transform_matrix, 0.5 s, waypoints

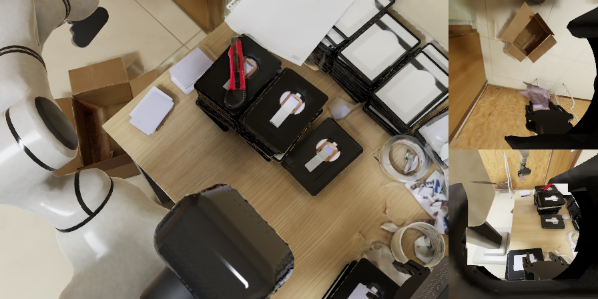R 256 -191 203, -2 47 -88, 100 5 0, 61. L 155 738 21, -17 61 -78, -96 -27 0, 49. Camera 40 -37 1011, 21 22 -95, 73 -69 0
right matrix: -0.041 0.999 -0.021 0.256 0.884 0.046 0.466 -0.191 0.467 0.001 -0.885 0.203; gripper: 0.061
left matrix: 0.206 -0.963 -0.172 0.155 -0.749 -0.268 0.606 0.738 -0.630 0.004 -0.777 0.021; gripper: 0.049

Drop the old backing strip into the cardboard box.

right matrix: -0.041 0.999 -0.021 0.256 0.884 0.046 0.465 -0.190 0.466 0.000 -0.885 0.203; gripper: 0.062
left matrix: 0.211 -0.963 -0.167 0.158 -0.752 -0.269 0.602 0.737 -0.624 -0.001 -0.781 0.020; gripper: 0.062
